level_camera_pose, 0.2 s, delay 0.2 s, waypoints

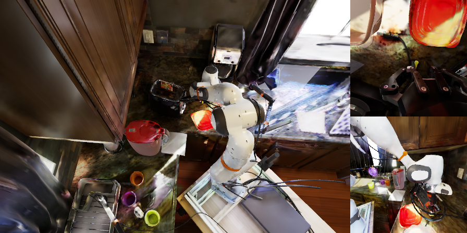R 198 1345 808, -1 100 0, -92 -1 -39, 32. Camera 1392, 0 89 45, 100 0 0
R550836452499600500408499461032

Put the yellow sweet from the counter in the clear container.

R549843455500600500408500460032
